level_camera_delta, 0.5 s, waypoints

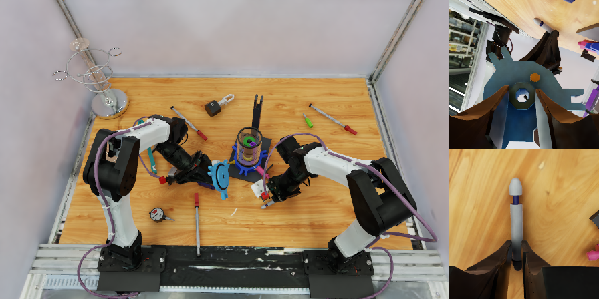R 161 943 361, -42 88 -21, -45 0 89, 11. L -52 852 394, 68 59 -43, 28 34 90, 26. Camera 962, -2 86 50, 100 2 0

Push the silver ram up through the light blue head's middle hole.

R515475488497501488489 L500500500500500500474
